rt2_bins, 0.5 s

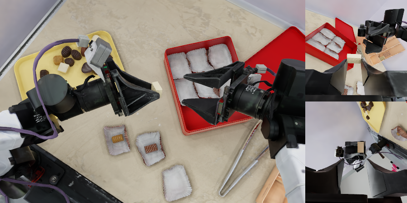R 339 23 225, -2 92 -39, -56 -33 -76, 54. L 301 98 203, 81 -59 -3, -44 -63 64, 34. Camera 153 -2 751, 22 14 -96, 53 -85 0

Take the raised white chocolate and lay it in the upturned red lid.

0 129 128 128 128 128 128 94 129 120 132 120 117 123 171
